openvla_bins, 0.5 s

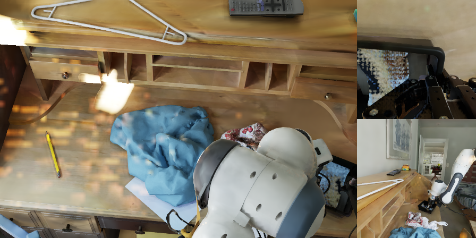R 345 180 1449, 24 39 89, -88 -29 36, 7. Camera 1352, 0 -56 -83

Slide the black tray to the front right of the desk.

128 128 128 128 128 128 0
